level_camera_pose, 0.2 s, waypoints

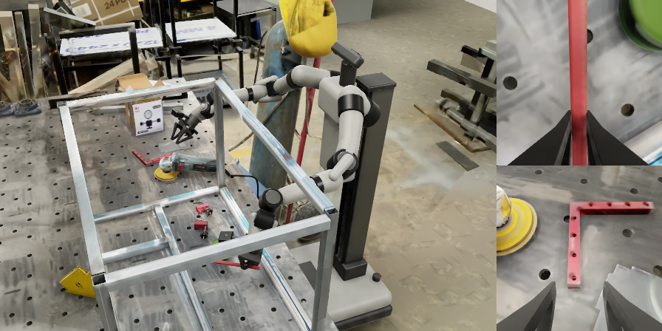R -321 1145 1874, -65 58 -48, -59 0 80, 40. L -12 1161 1131, -29 95 9, 18 -4 98, 11. Camera 1217, 0 56 83, 100 0 0
R420786719435558452441500580040 L497790533471595509518496598011

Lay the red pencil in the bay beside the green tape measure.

R417789715435559451440500580041 L495795531472596505515499599000
